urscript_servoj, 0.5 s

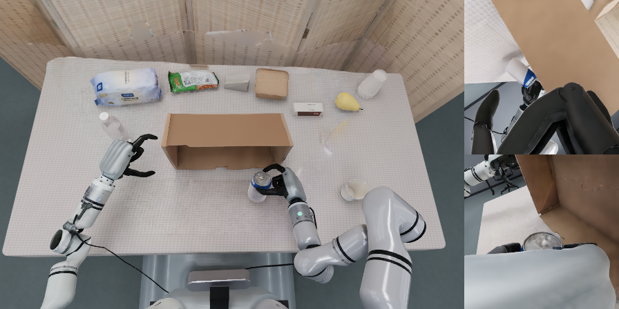R joints 56 -89 -6 -120 -20 93 9, 363 -126 126, 24 90 -38, 90 -35 -26, 63, tips -2 93 127, -13 142 143, -18 80 87, -32 84 75, -49 86 65. L joints 3 -121 -87 -69 24 -48 103, 416 208 181, 12 -93 -35, 83 -10 55, 96, tips 25 72 138, 39 155 144, 31 82 79, 47 86 69, 60 82 57. Camera 148 4 969, 33 -4 -94, 2 -100 4
servoj([0.9839, -1.5492, -0.0978, -2.0988, -0.3441, 1.6176, 0.1600]) # right
rq_move(96) # right
set_thumb([-0.002, 0.093, 0.127]) # right
set_index([-0.013, 0.142, 0.143]) # right
set_middle([-0.018, 0.080, 0.087]) # right
set_ring([-0.032, 0.084, 0.075]) # right
set_little([-0.049, 0.086, 0.065]) # right
servoj([0.0592, -2.1102, -1.5256, -1.2127, 0.4207, -0.8395, 1.7903]) # left
rq_move(18) # left
set_thumb([0.025, 0.072, 0.138]) # left
set_index([0.039, 0.155, 0.144]) # left
set_middle([0.031, 0.082, 0.079]) # left
set_ring([0.047, 0.086, 0.069]) # left
set_little([0.060, 0.082, 0.057]) # left

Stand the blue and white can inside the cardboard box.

servoj([1.0762, -1.6726, 0.0068, -1.9648, -0.2659, 1.6400, 0.1025]) # right
rq_move(161) # right
rq_move(6) # left
set_index([0.040, 0.154, 0.144]) # left
